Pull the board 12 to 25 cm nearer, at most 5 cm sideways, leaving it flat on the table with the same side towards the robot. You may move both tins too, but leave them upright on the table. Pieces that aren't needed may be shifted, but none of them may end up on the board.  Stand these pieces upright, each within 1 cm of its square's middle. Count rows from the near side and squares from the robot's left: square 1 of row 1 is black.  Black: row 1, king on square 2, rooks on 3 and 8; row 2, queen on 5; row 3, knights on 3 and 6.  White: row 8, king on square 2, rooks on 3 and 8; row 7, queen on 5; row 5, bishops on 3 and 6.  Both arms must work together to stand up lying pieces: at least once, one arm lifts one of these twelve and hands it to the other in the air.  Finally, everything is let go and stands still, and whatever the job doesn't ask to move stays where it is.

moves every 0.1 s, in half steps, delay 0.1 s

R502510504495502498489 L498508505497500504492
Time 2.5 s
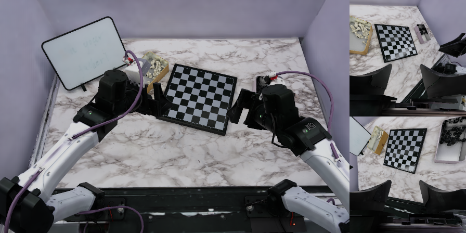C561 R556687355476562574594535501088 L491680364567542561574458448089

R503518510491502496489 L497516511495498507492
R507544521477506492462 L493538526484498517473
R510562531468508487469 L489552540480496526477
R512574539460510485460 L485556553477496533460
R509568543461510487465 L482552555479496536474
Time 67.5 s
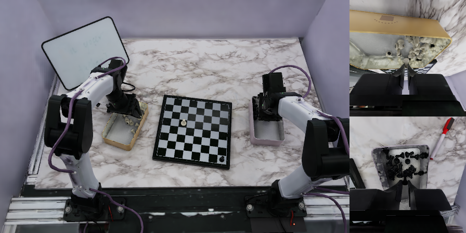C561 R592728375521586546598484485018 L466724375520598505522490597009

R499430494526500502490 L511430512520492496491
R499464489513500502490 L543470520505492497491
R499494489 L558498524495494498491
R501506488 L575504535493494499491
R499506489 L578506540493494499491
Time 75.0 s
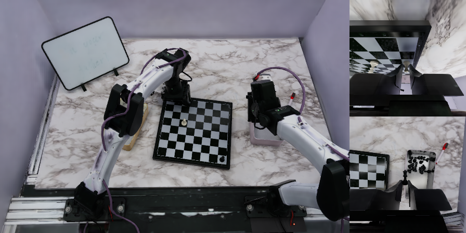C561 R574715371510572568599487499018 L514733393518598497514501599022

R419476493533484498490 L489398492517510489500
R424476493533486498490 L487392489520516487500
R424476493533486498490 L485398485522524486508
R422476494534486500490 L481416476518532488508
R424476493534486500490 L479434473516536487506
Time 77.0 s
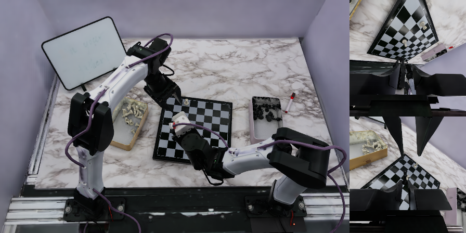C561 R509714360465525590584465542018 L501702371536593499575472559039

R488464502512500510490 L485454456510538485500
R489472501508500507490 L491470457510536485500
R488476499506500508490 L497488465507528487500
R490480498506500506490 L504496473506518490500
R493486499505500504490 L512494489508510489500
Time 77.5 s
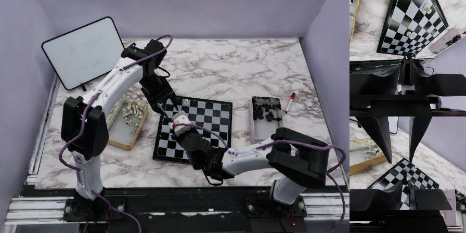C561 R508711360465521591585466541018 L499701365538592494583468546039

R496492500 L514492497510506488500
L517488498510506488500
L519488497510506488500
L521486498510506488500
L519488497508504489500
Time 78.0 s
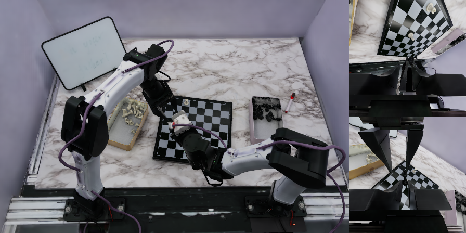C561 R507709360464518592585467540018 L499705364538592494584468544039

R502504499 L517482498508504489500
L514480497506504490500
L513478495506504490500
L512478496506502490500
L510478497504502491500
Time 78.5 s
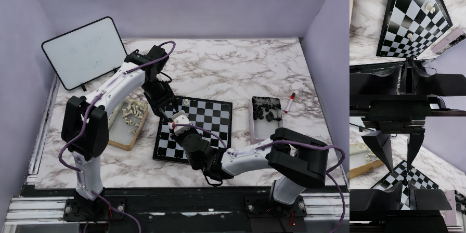C561 R507710360465518592585466539018 L500706364539592495584467543039

L509476495504502491500
L509476495504502491500
L507478496504502491500
L505486497503502494500
hold
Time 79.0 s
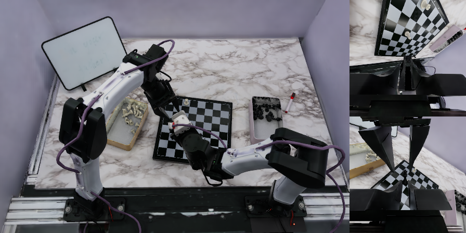C561 R507710360465519592585466540018 L501703364542591497583463542039

L500506500
L500508500
L498506501
L498506501
L498506501
L498506501
L500506500
L500506500
L500506500
L500506500
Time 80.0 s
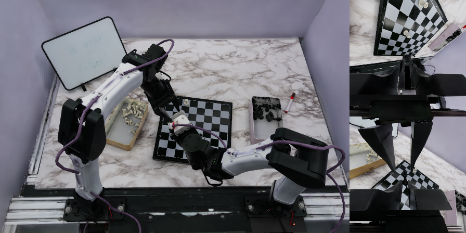C561 R507709360464518592585466540018 L501702364543590497583462541039

L499504503
L501504502
L501504502
hold
hold
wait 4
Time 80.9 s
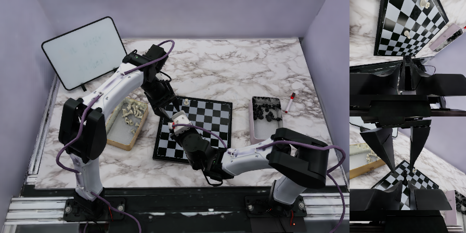C561 R507709360464519592585466540018 L501703363543590496583462541039

hold
L502496504
L505496504
L510500506
L513502507500502500500
L514506506500502500500
L513506507498502501500
L510508506
L510504506500502500500
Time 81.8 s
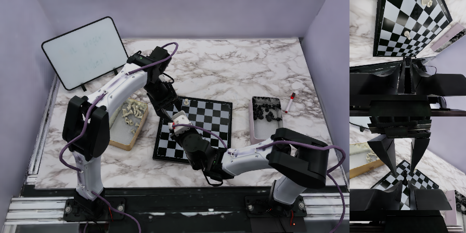C561 R507710360464519592585466540018 L503706363542591493584465541039

L509506504498502501500
L509506504
L509506504498502501500
L506500503
L505496504
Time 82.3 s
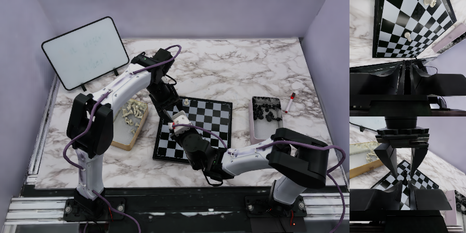C561 R507710360464519592585466540018 L505709363540591490585467541039

L502490504
L502488504
L502488504
L502490504
L501492502
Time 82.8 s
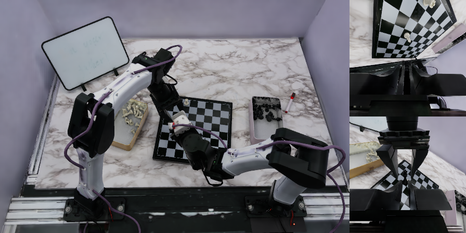C561 R507710360464519592585466540018 L505709364541591491585466540039

L499496498
hold
hold
hold
L500498500502500499460
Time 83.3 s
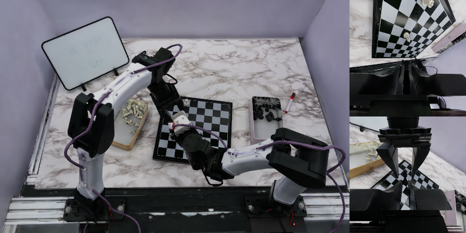C561 R507710360464519592585466540018 L505708364541591491585466540039

L500498500502500499460
L500498500502500499475
L500498500502500499488
L500498500502500499488
L500498500502500499488
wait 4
R500500500498500501514
R500500500498500501513
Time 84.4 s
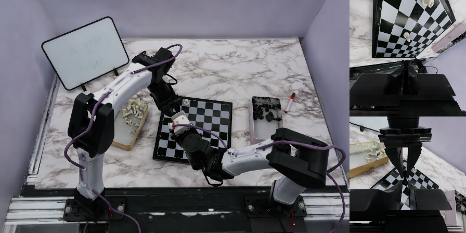C561 R507710360464519591585466540018 L505708364541591491585466540012

R500500500498500501512
hold
L498498496
L498498496
hold
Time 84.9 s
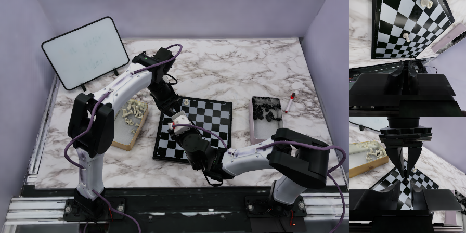C561 R508710360464519591585466540030 L505709364541591491585465540012

hold
R496498500
R496498500
R496498500
R496498502
R505494479
R513488457
R528488447499506503500
R543494445496512502500
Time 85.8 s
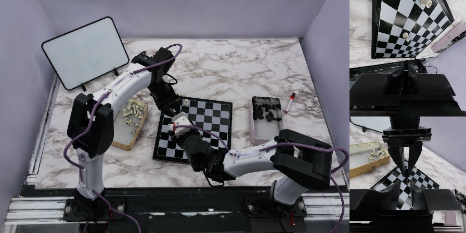C561 R507708357462519591585468542030 L505708364541591492585465540012

R563508478488528504500
R576522503480538506500
R583530519475546509500
R587530526473550510500
R584524530473552512500
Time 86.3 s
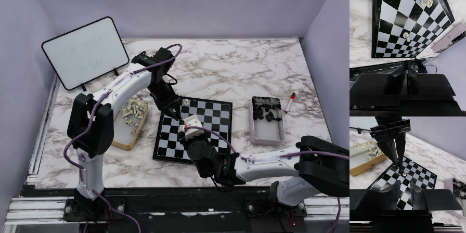C561 R518708353475526593593478531030 L505708364541591491585465540012

R579516530474552514500
R580514528474552516500
R582516527474552514500
R583518524473552512500
R582518522473550512500
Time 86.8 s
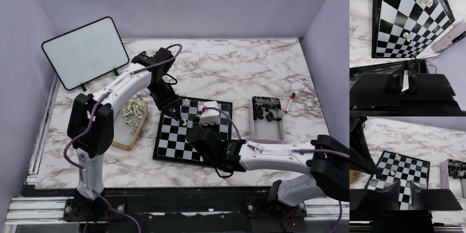C561 R529710359497539592599492507030 L505708364541591491585465540012

R578518520472548515500
R577522518472546515500
R575522517470544516500
R572520516469544514500
R569522515469544514500
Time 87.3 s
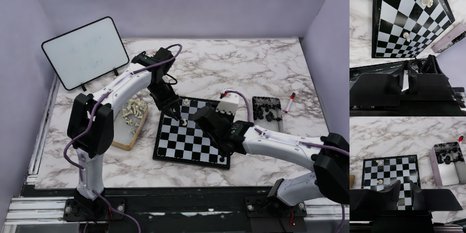C561 R544711365518553583597503477030 L505708364541591491585465540012

R567524514468542512500
R567530512466542513500 L510506493509500509490
R569532511464542513500 L519512485518500517490
R567530512465542514500 L529516478532500526490
R565528511465542514500 L534512484543498529490
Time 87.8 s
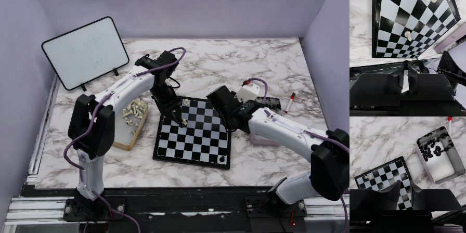C561 R558713370532570564584510446030 L507711359534594493588471537012

R564528509465540514500 L533510494551496532490
R563528507465540514500 L531510504554492533490
R563526507465540514500 L529516507554490533490
R563526507465540514500 L527518508552490534490
R562526506463540515500 L525516509555488534490
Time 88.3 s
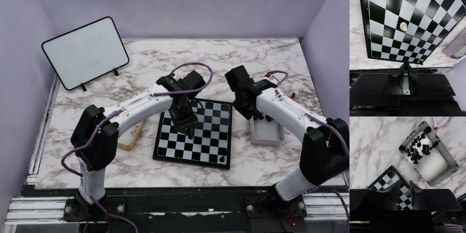C561 R569715375537582544566510426030 L515714351517598513594480527012

R558526503465538514500 L524514512553488531490
R543522495470528511500 L516512521543488525490
R522520486476514506500 L513518525537488523490
R506516481483504502500 L511524526535488522490
R500512484486500499500 L514526522532490522490
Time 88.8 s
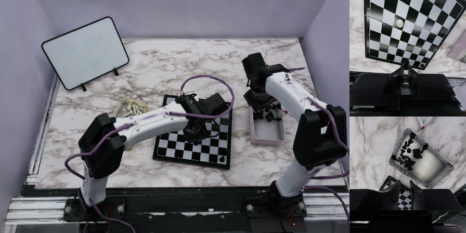C561 R578717378536590526549505413030 L520715347503594534597489523012

R501512488489500497500 L515514519526494515490
R504510491489500497500 L511510521521496509490
R505510493491500496500 L508508528517494507490
R503510494491500496500 L507512526514496506490
R502508495494500497500 L511518521512498505490
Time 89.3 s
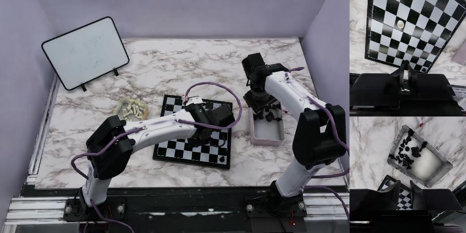C561 R578718377536591523549503413030 L521718345496591542597494523012

R503502496 L513522516512498505490
R504500500 L513524516512498505490
R503498501 L509522518512498505490
L506520520510498506490
L502518521510496506490
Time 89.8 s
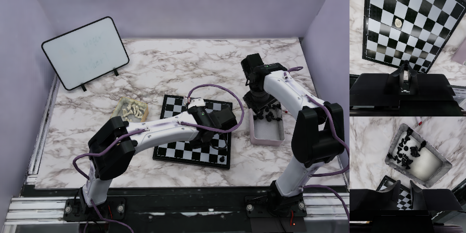C561 R578718376536591521549500413030 L523719345496590544597493522012

R504498503 L500520521508496507490
L500518521508496507490
L500518521508498507490
L500514518507498505490
L503504514505498502490
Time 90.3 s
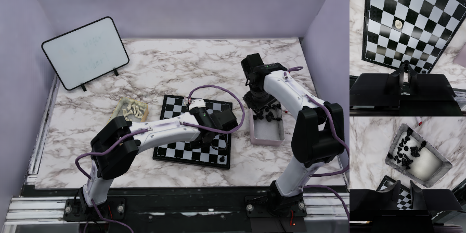C561 R578718376536591521549500413030 L522722346494589545597495523012

L503496510
L503494505
L503494505
L504494503
L504496503
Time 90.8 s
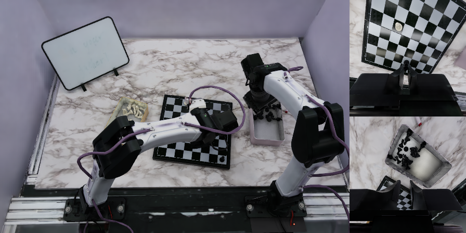C561 R578718376537591521549500413030 L522722347493588547597496523012

L503494501
L503496501
hold
hold
hold
hold
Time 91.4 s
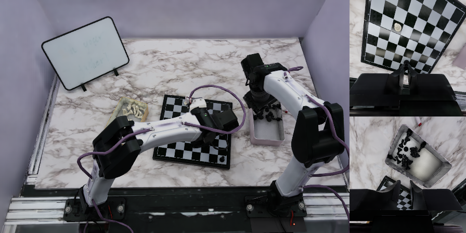C561 R578718376537591521549500413030 L523722347493588547597495523012

hold
R508494507498484501500 L501504497
R519488515497470504500 L503508496
R526486523496456505500 L502512495499502503490
R528482531498448508500 L502516495
R520480537498442510500 L500522496498502505490
R516482539501440511500 L500526496497502506490
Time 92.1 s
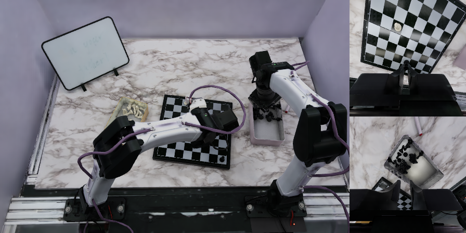C561 R584718378534591521562495422030 L523722347493588547597495523012

R514486540502438512500 L499528494497502506490
R514492540500438513500 L499526494497502506490
R514496540500438513500 L500518496
R513500545502436512500 L502512495
R513512545499436512500 L503508496
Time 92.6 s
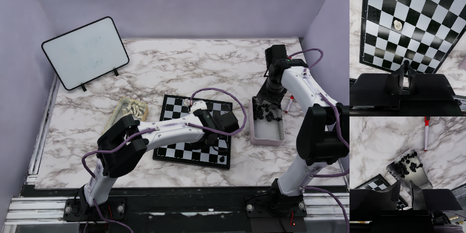C561 R590715382523593527583496445030 L522726347490588546597499523012

R514520543498436513500 L503506496
R513524541499442512500 L503506496
R510522536501450511500 L503506496
R503518532504460512500 L503504496
R500516530506472511500 L503502496
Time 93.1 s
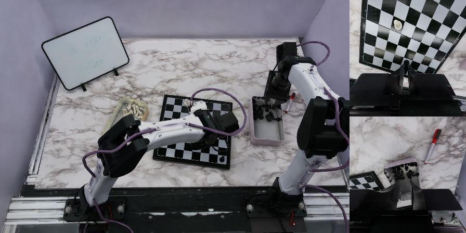C561 R595719386512595527596496471030 L522726347490588546597499523012

R498518526507482510500 L503502496
R499520523509490509500
R500522521508494507500
R500528516506496508500
R498530510502496508500
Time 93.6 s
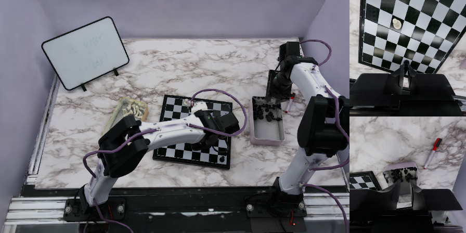C561 R597719389509595531598498478030 L523727347490588546597499523012

R494530506500496509500
R492528502500494509500
R490524503502494508500
R490522503502496508500
R490522503502496508500
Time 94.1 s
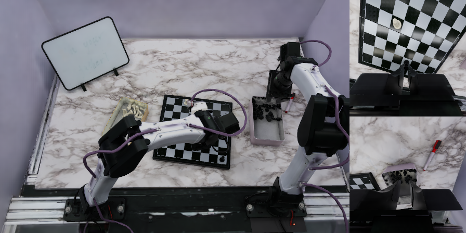C561 R598721389508595531598498479030 L523727347490588546597499523012

R492516502501496506500
R495512503
R497506504
R498504501
hold
